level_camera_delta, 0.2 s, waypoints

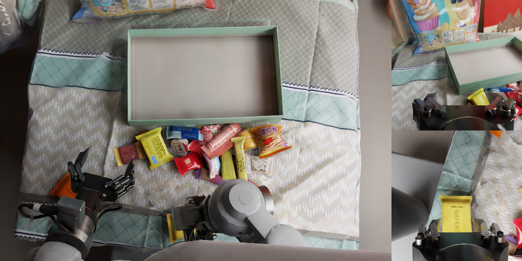R -13 1151 41, -27 96 -6, -19 1 98, 59. L -173 1034 180, 19 60 77, 97 -1 -23, 88. Camera 1176, 0 98 21, 100 0 0

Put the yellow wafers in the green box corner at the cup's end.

R499461503501500500497
